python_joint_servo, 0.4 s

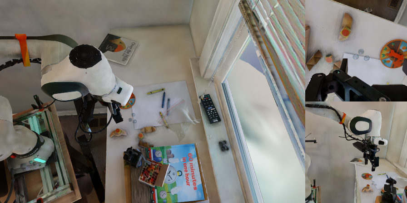R joints -5 -25 -11 -137 -1 117 -12, 421 -109 142, 7 4 -100, 5 100 4, 88. Camera 405 -465 850, 20 41 -89, 90 -43 1
arm.servo_j([-0.080, -0.438, -0.184, -2.399, -0.017, 2.045, -0.201])
arm.gripper.move(0.088)

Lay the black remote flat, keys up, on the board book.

arm.servo_j([-0.029, -0.192, -0.257, -2.149, -0.010, 2.060, -0.554])
